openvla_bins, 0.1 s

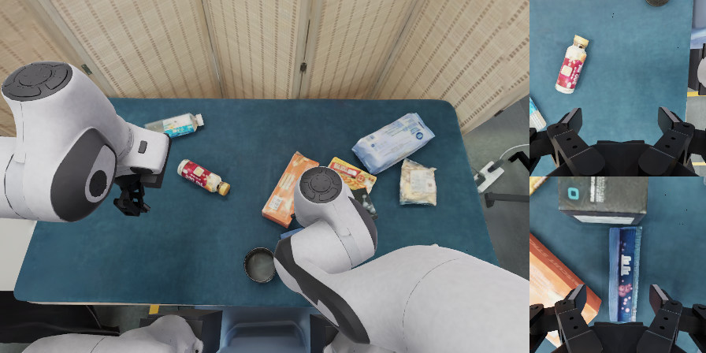R 124 131 772, 10 36 93, 29 88 -38, 70. L -244 24 607, 0 39 92, -8 92 -39, 85. Camera 867, -2 -39 -92

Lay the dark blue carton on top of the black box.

129 129 130 128 128 128 209 128 128 128 128 128 128 255
